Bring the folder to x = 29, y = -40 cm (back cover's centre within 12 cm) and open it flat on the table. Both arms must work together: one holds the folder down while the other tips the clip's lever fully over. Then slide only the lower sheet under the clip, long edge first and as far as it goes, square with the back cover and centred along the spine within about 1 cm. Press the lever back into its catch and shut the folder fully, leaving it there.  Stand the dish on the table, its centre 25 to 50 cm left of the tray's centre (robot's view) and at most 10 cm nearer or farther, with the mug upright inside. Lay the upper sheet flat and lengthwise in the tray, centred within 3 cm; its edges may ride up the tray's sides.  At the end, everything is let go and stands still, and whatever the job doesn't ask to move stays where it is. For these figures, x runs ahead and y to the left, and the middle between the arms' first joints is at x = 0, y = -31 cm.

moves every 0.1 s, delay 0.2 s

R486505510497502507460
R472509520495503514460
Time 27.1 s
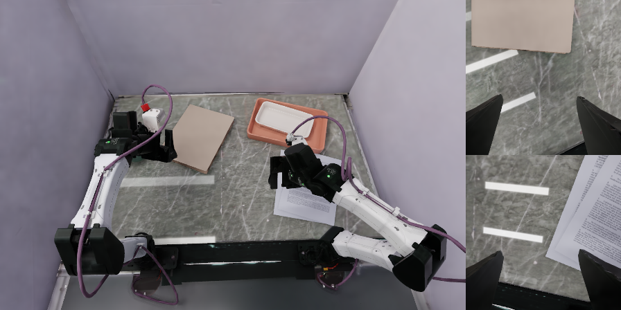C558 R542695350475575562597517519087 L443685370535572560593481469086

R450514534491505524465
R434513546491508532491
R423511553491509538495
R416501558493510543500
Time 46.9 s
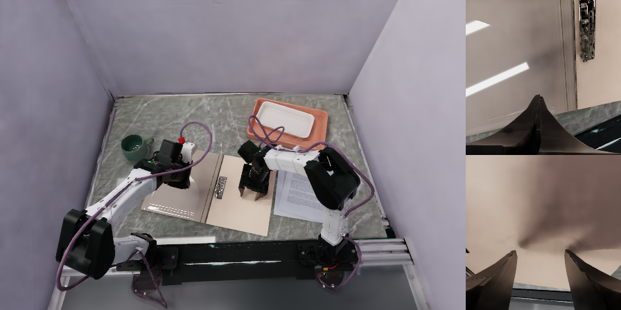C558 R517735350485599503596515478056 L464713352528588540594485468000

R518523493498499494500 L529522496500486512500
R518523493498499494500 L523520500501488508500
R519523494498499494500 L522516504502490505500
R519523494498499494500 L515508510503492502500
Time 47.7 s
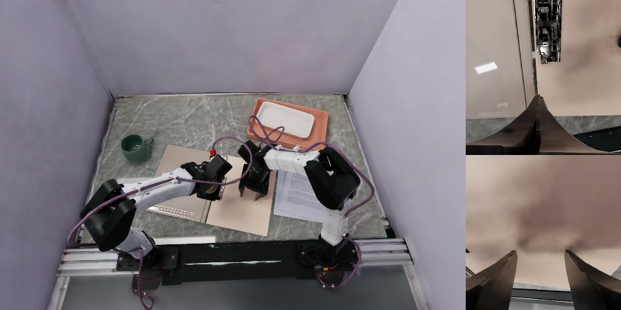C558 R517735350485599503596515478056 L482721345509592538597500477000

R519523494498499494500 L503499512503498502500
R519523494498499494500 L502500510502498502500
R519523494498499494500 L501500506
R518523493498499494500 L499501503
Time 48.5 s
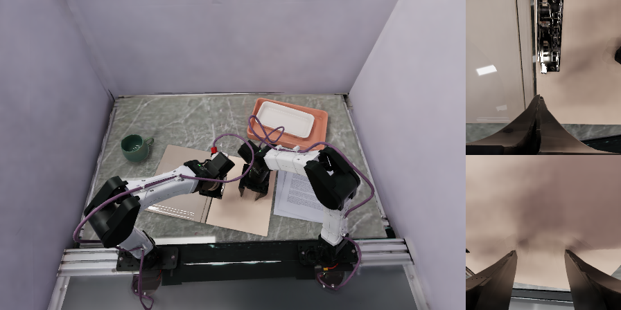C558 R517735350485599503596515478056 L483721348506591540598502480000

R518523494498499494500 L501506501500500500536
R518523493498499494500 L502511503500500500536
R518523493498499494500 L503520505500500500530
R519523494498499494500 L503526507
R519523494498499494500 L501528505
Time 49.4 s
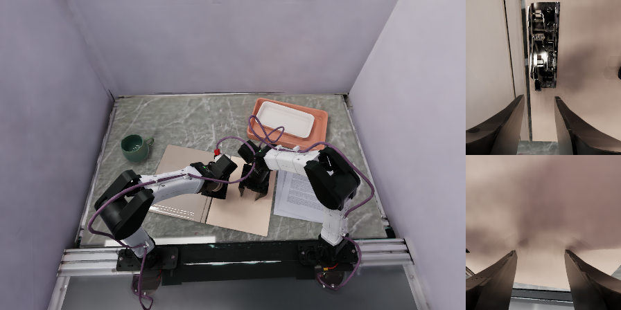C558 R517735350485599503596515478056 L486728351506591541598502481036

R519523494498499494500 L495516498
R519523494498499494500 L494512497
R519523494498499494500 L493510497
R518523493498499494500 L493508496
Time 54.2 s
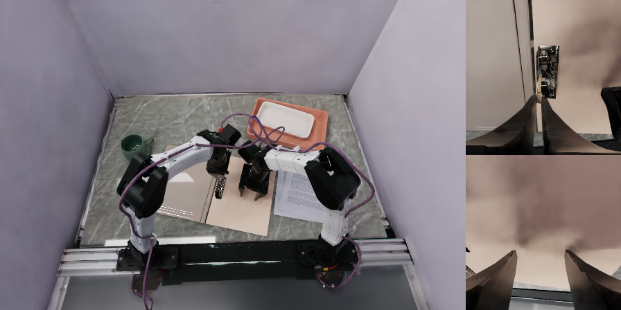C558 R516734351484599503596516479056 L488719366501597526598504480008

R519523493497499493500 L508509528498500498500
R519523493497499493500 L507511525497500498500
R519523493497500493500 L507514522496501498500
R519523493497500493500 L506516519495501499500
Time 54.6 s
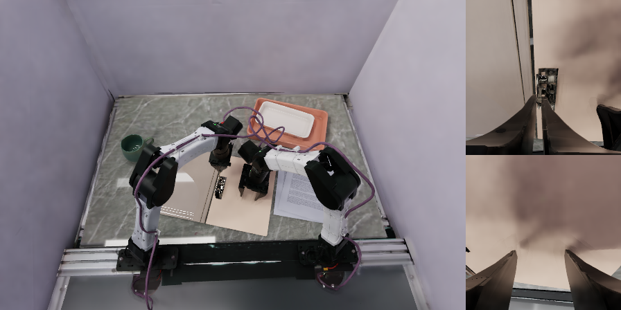C558 R516734351484599503596516479056 L489721374501597523598504481008

R519523493497499493500 L506518516495501499500
R519523493497500493500 L505519512494501499500
R519523493497500493500 L504520509494501499500
R519523493497499493500 L503521506494501499500
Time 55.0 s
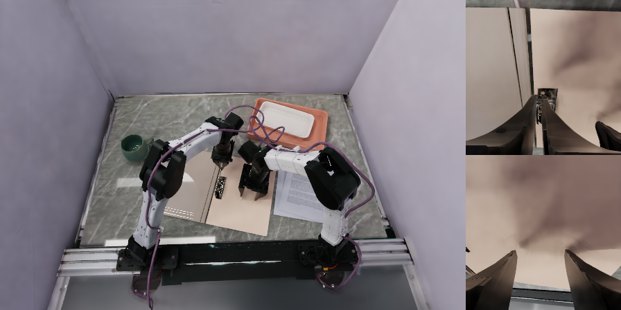C558 R516734351484599503596516479056 L491727380499598519598504482007

R519523493497500493500 L502519503495501498500
R519523493497499493500 L502516501496501498500
R519523493497499493500 L502510499496501497500
R519523493497500493500 L501507499497500498500
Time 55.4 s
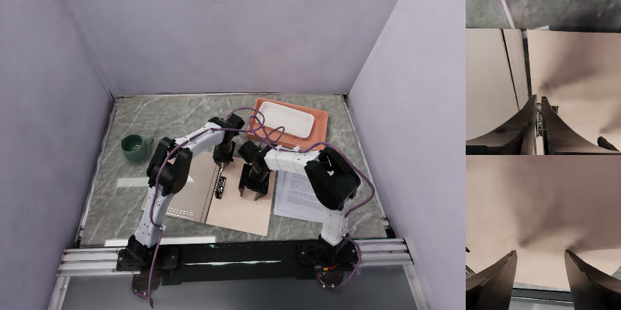C558 R516734351484599503596516479056 L491732382498599515598505481007

R519523493497500493500 L501505498497500498500
R519523493497499493500 L501503499497500498500
R519523493497499493500 L501502498497500497500
R519523493497500493500 L501502498497500497500
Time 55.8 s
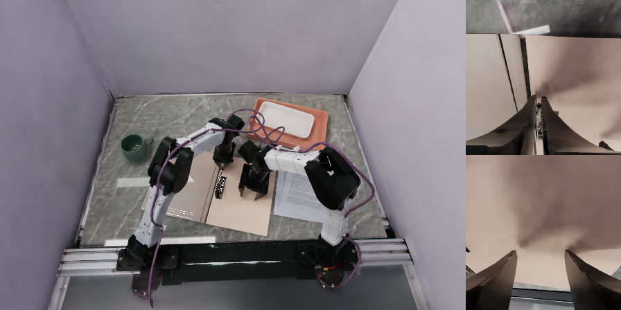C558 R516734351484599503596516479056 L491734382498599515598505481007

R519523493497500493500 L500501499498500498500
R519523493497499493500 L500501498
R519523493497499493500
R519523493497499493500
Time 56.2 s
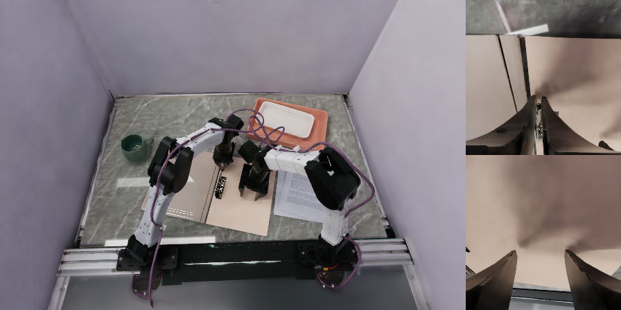C558 R516734351484599503596516479056 L491734382499599514598503481007

R519523493497500493500
R519523493497500493500
R519523493497500493500
R519523493497499493500
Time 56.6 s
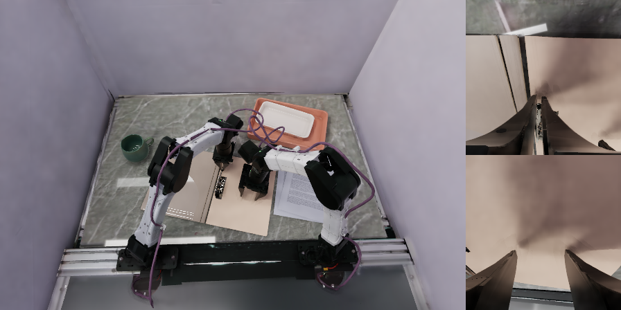C558 R516734351484599503596516479056 L491734382500599513598503481007

R519523493497499493500
R519523493497500493500
R519523493497500493500
R519523493497499493500
R519523493497499493477 L500499499499500500527
R519523493497500493477 L500497499499500500527
R519523493498500494483 L500485499500500500522
R519520494498500494500 L499472500
R520512494498500494500 L490454501
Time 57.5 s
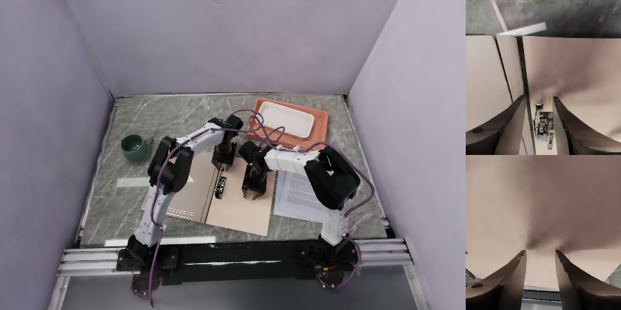C558 R517735351485599503597515479034 L491735382501599512598502480032

R519503493498500494500 L483437503
R518489493497500494500 L461430502503500499500
R518476493497500494500 L442426501504500499500
R520453496499498495500 L429426499505501498500
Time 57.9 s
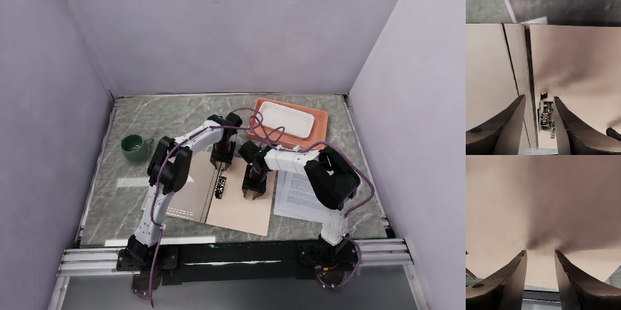C558 R517735351485599503597515479033 L489730381499600509598503481034

R520432501501495496500 L422434495505502499500
R529435520507484498500 L424446493505503499500
R539450537512473499500 L427454494507504498500
R550475547515465498500 L431462498511504496500
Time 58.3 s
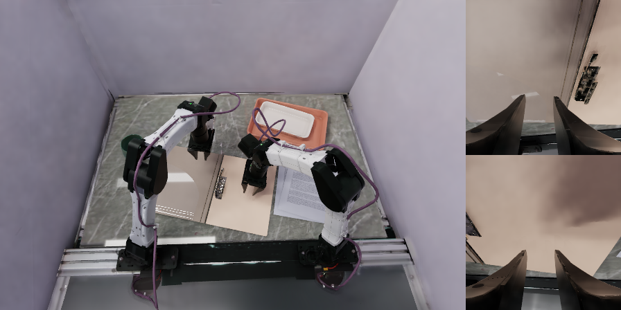C558 R516723353483598505597517481033 L468713382501599511599501485034

R552491550517459497500 L433466503515504494500
R546494552520455496500 L438471511521503491500
R537494558524453496500 L442474519525503489500
R533495562527453495500 L446479525529503488500
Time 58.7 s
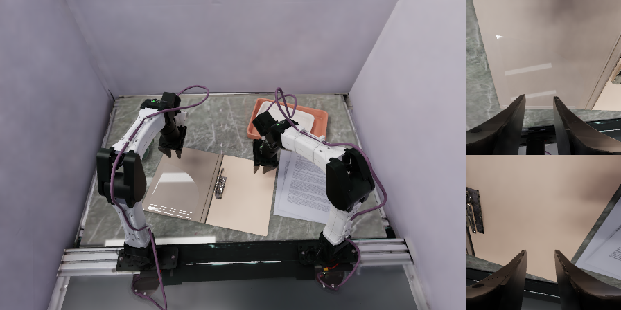C558 R527714369478596517597521509033 L444706380504599515599498488034

R532495563528453494500 L448480530532503488500
R532494564530455491500 L450481533534503488500
R530492566531456489500 L450479535535503488500
R529491566533458486500 L458476534533504491500
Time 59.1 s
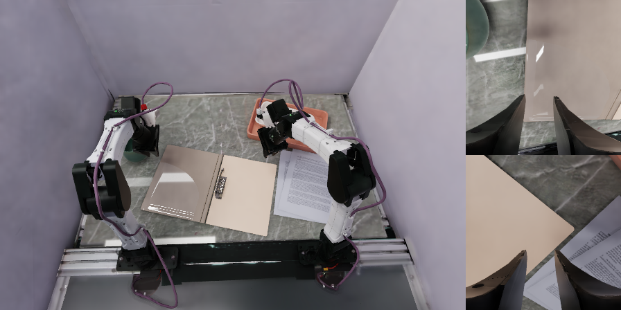C558 R536712388471591530586510550033 L424706382514594533599488492034

R528490567534460484500 L466474532531505493500
R529494566534462483500 L484473526524506497500
R528496567535463482500 L496474520519506499500
R521505550527472486500 L504476515514506500500
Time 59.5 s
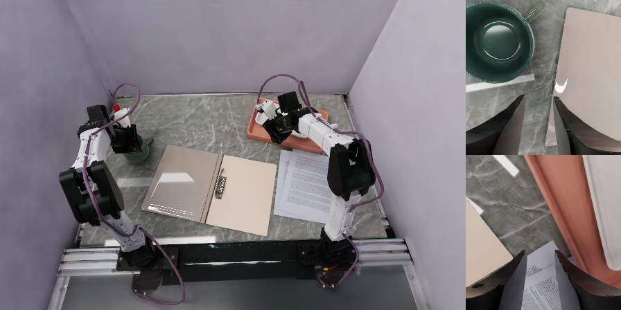C558 R544711407467583545562483577033 L409706387521583552598480493034

R513513532519480491500 L504479511511504501500
R506512514510488495500 L503480508509503501500
R504513503504492497500 L502481507508503502500
R504511498500495498500 L502482506507502502500
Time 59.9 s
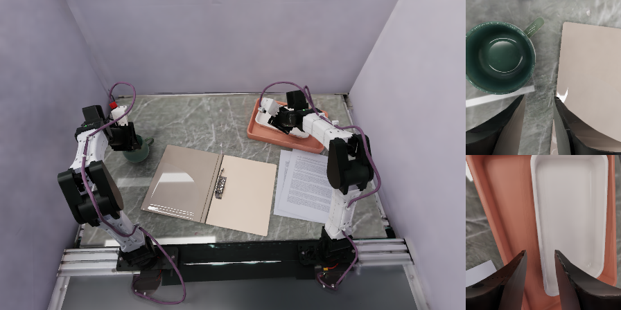C558 R550712422464574557540457581033 L409705390524578557597478488034

R505511495499497498500 L501485505506502502500
R506511494498498499500 L500490504504501501500
R506512493498498499500 L499496502
R505511493497498499500
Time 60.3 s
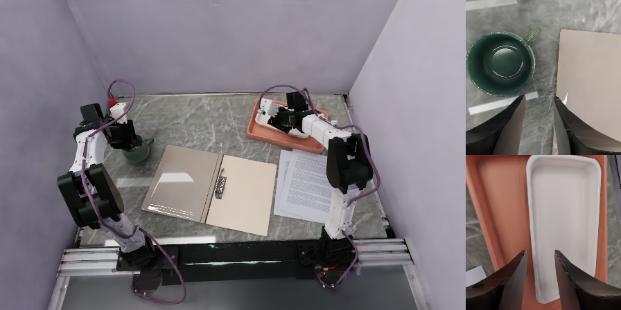C558 R549712424463572558536453581033 L409701391524575562597481485034

R503507495
R503502498
R503501498
R502501498
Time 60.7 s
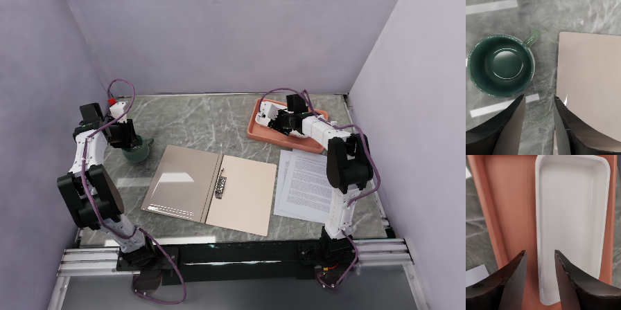C558 R550715423462573556533454582033 L409700391525574562597481484034

R501502498
R500501498
R500502498
R500501498
R500501498
hold
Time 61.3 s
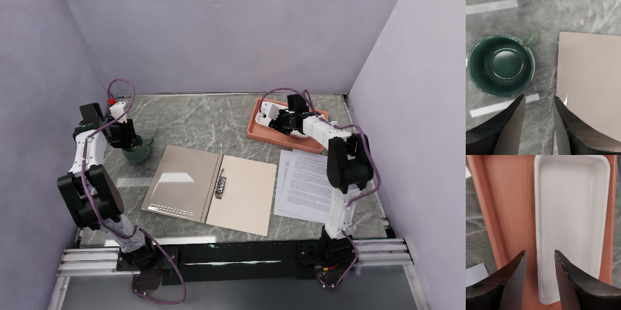C558 R550715422462574556533454582033 L409700391525574562597481484034

hold
hold
L500502499
L500502499
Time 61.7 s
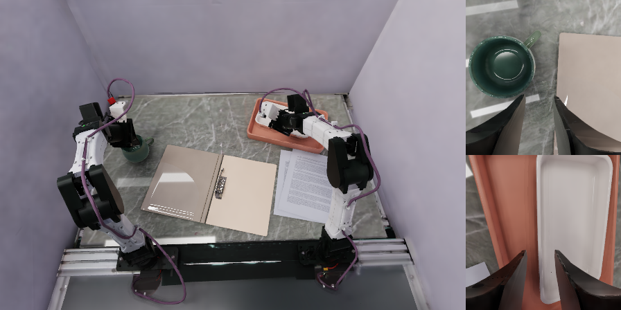C558 R550715422462574556533455583033 L409700392525574563597481484034

R500509503 L500502499
R501518506500501500500 L501502500
R503529511 L501502500
R505536515
R507532518 L499502499
R507524520504501501500 L499502499
R504513519505501501500
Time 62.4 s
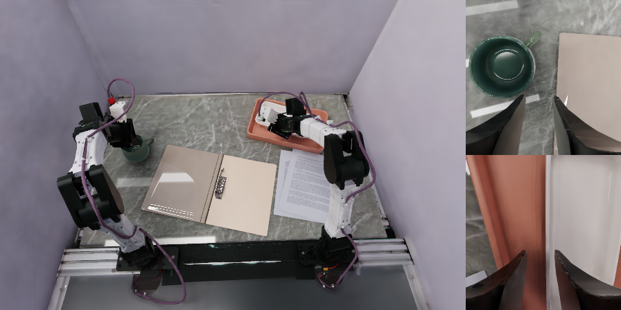C558 R551723423463576553533457584033 L409700392525574563597481484034

R502506518506500501500
R500500515506499501500
R499496513506499501500
R499495511505499501500
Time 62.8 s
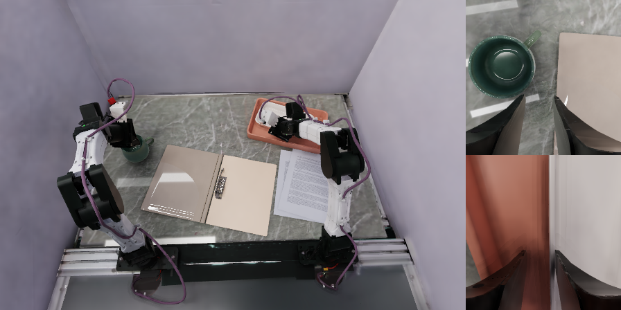C558 R553731425464577553535459584033 L409700392525574562597481484034

R499495510504499501500
R499495509504499501500
R499495509504500501500
R500495508504500500500
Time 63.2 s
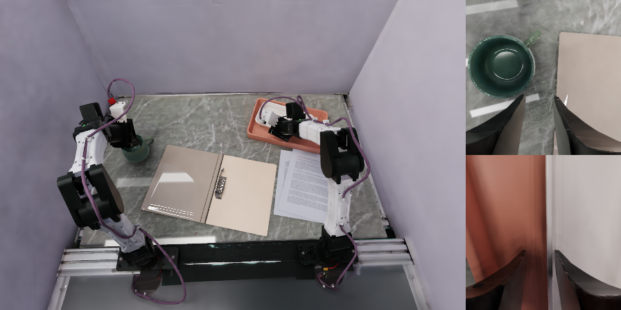C558 R553732426463576554535458584033 L409700392525574562597481484034

R500495507503500500500
R500496505
R500497503
R500497503
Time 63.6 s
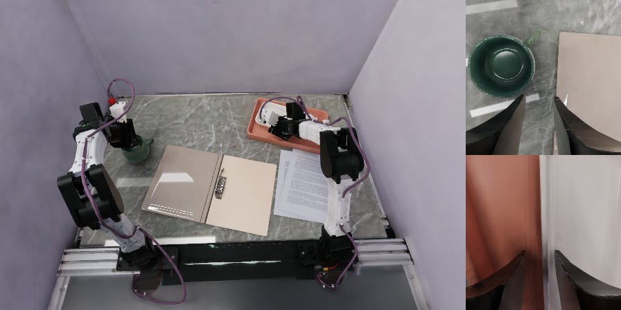C558 R553731428463574555535456583033 L409700392525574562597481484034

R500496503
R500497502
hold
hold
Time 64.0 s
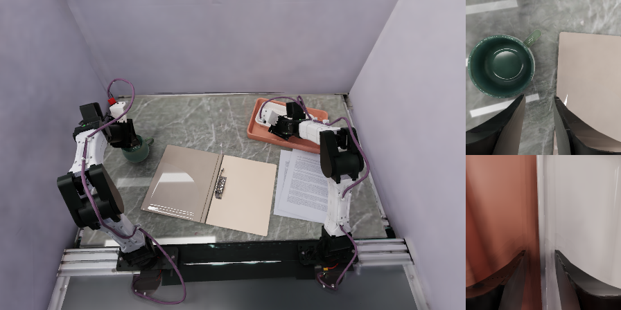C558 R553731428463574556535455582033 L409700392525574562597481484034

hold
R500500499500500500467
R500500499500500500467
R500500500500500500479
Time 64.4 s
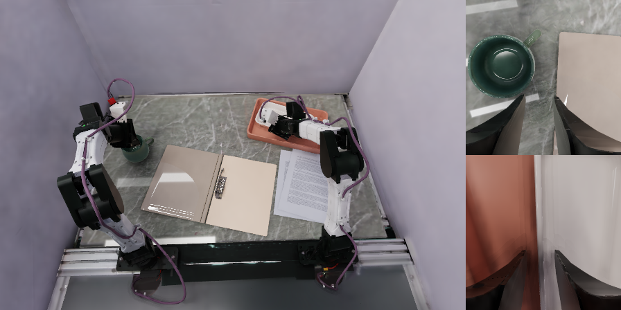C558 R553731429463574556535455582027 L409700392525574562597481484034

R500500500500500500495
R500500500500500500495
R500500500500500500495
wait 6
R499494498
R499489497
R498476495
R497464493
R497450492
R497437492
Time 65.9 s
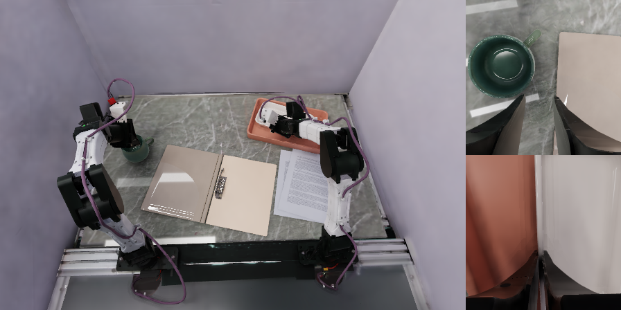C558 R553730428463574556535455583006 L409700392525574562597481484034

R497433496504501501495
R496431501506501501495
R496444502507501501495
R497458502506500501495
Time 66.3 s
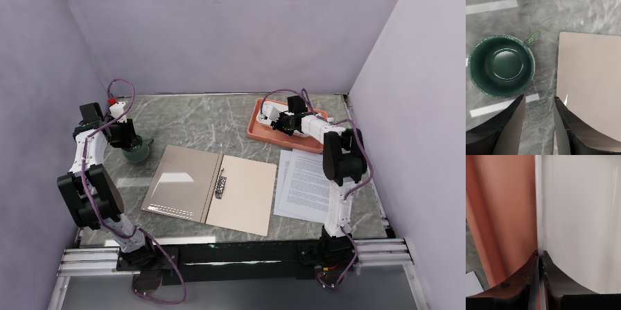C558 R553723425463577552534460585006 L409700392525574562597481484034

R497468501505500500495
R497472501505500500495
R497470503506500501495
R496468506508500501495
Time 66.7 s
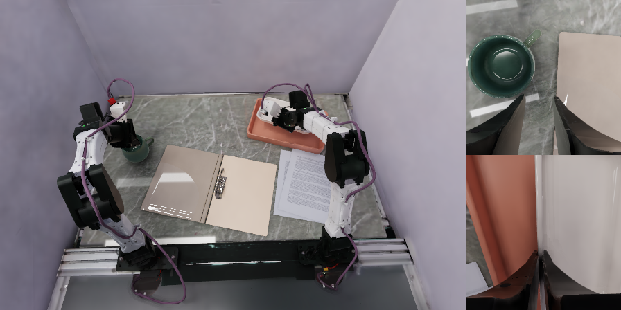C558 R553718425463577552535460585006 L409700392525574562597481484034

R496469507508500501495
R496473507507500501495
R497483505505500500495
R497496502
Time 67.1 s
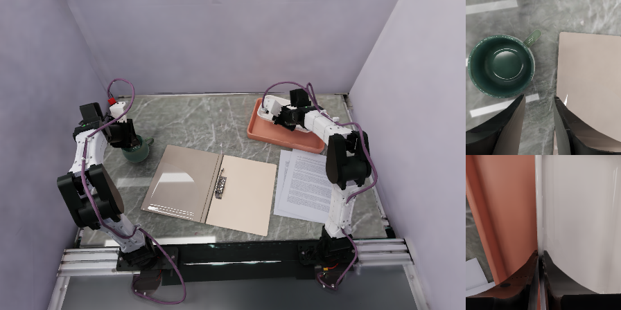C558 R553715425463577553535459584006 L409700392525574562597481484034

R498507499
R499509499
R501509499
R502509500
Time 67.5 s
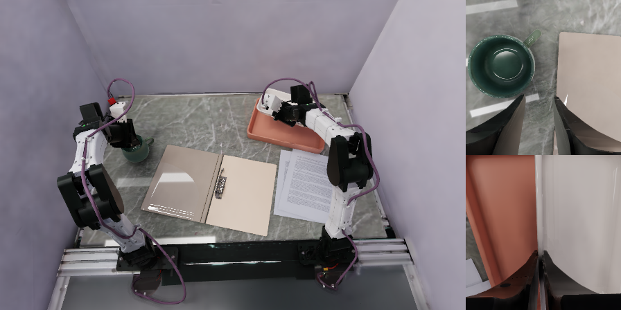C558 R552708426463573557535454582006 L409700392525574562597481484034

R501509499
R501508499
R501508499
R501508499
R501509499
R501508499
R501508499
R501507499
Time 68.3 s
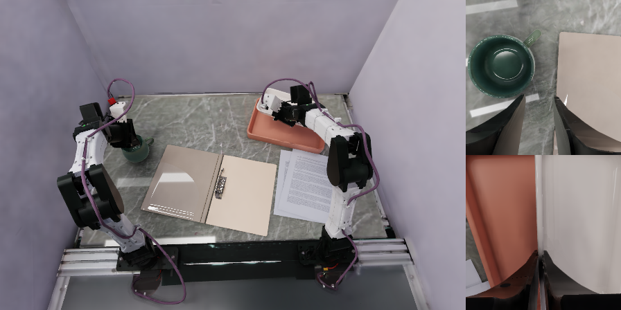C558 R552708427463573557535454582006 L409700392525574562597481484034

R501505499
R501502499
hold
hold
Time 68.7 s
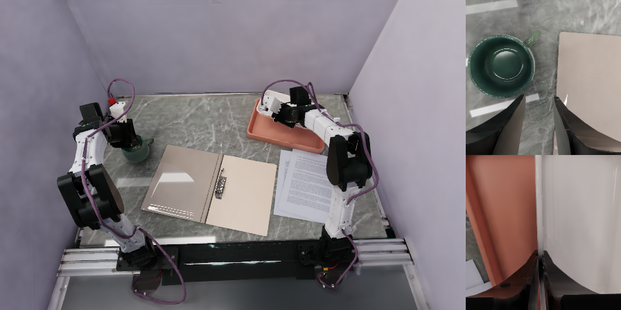C558 R552710426463574556535455582006 L409700392525574562597481484034

hold
R485499498500499500495
R469499496500497500495
R447499493500494500495
R428498492500492501495
R420495492501491501495
R421489496503492501495
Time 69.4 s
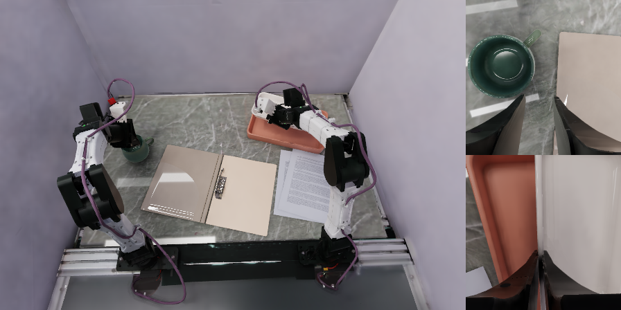C558 R544712424462575554531456584006 L409700392525574562597481484034

R425484497503493501495
R428484497503494501495
R429486496502495501495
R429490492500495500495
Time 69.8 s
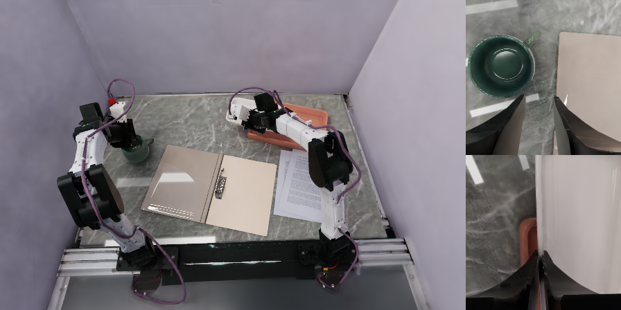C558 R518713420454575549521456587006 L409700392525574562597481484034

R429492490499494499495
R429492489499494499495
R434498488499494498495
R440504487499495498495
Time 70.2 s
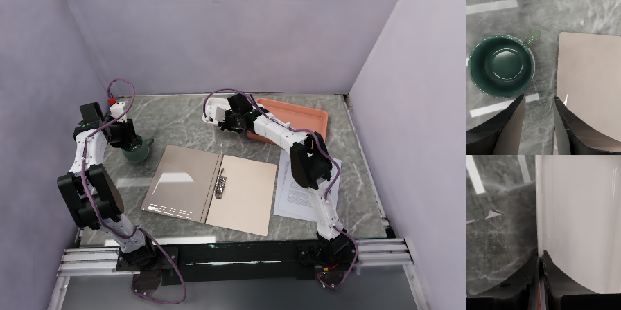C558 R494712419449573546515455588006 L409700392525574562597481484034

R461520489498497497495
R479533492498499497495
R496538495498501497495
R502536501
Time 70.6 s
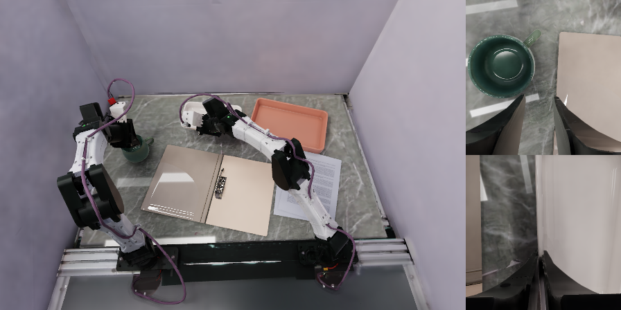C558 R474716415445573542508455589006 L409700392525574562597481484034

R502529504
R500521506503502501495
R500512507504502501495
R499505507504502502495
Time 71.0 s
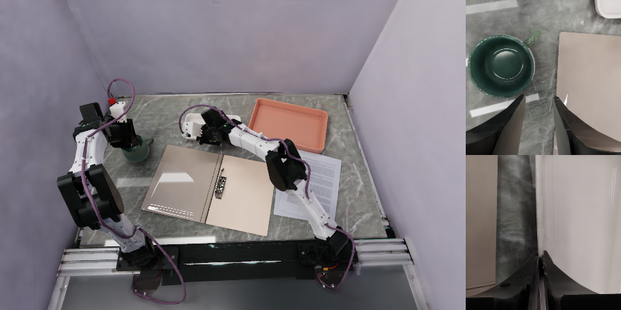C558 R475729413448576539506458590006 L409700392525574562597481484034

R500502506503501501495
R500501504
R501500503
R502500502
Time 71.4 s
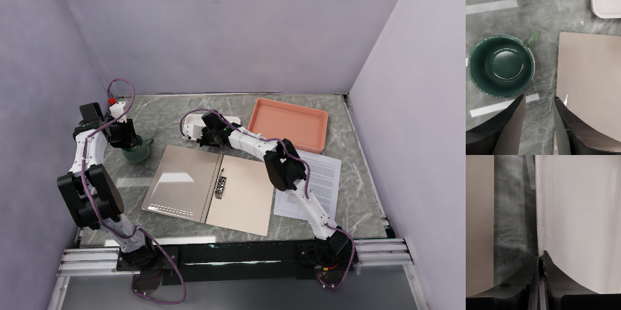C558 R474731414447574541507456589006 L409700392525574562597481484034

R502501502
R502501502
R502500502
R502500502
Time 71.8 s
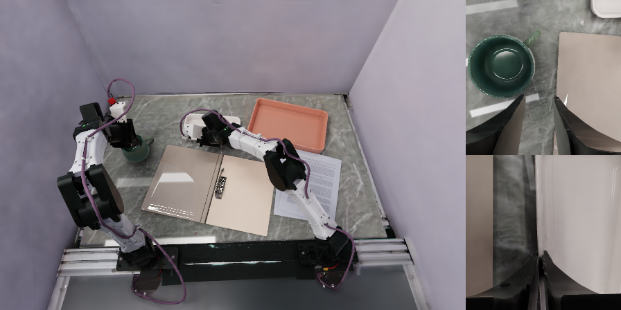C558 R474731414447574541507455589006 L409700392525574562597481484034

hold
R501500501500501500521
R500500500500501500521
R500500500500500500518
R502504496
R503505495497500498500
R502505494497500498500
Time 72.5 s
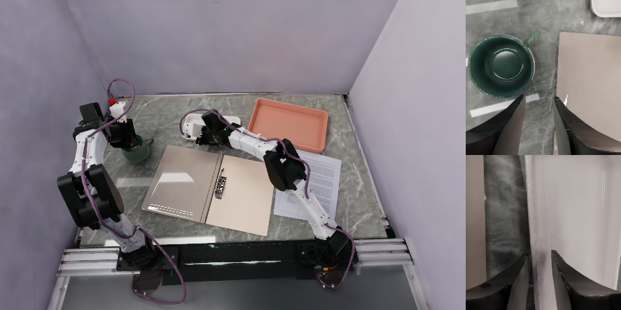C558 R474730416446572544509453588026 L409700392525574562597481484034

R503505495497500498500
R503505496497500498500
R503504496497500498500
R502495494
R500485493
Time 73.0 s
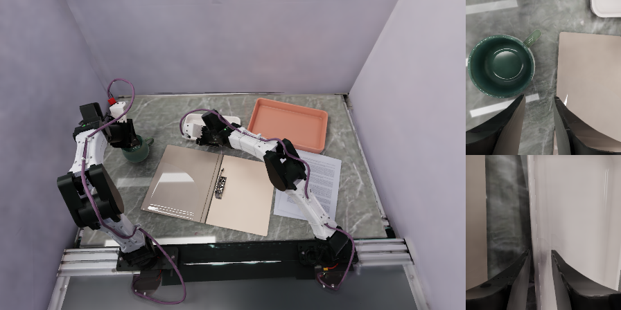C558 R474731415447573543508454588026 L409700392525574562597481484034

R498466490
R496448486
R505429480498507503500
R513412475496513505500
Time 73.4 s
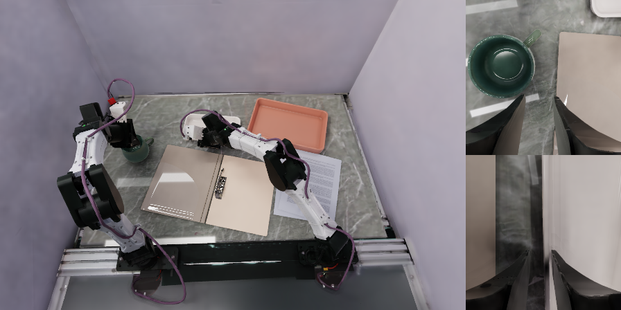C558 R476733413450576541507457590026 L409700392525574562597481484034

R532421475491524506500
R550441477485533506500
R565470477479540504500
R576495476473544502500
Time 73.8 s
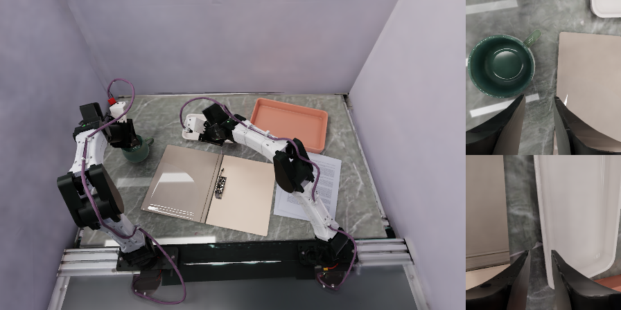C558 R481715407454579541518463591026 L409700392525574562597481484034

R583507478472546500500
R581504476473547501500
R577496474476547501500
R573489473479547502500
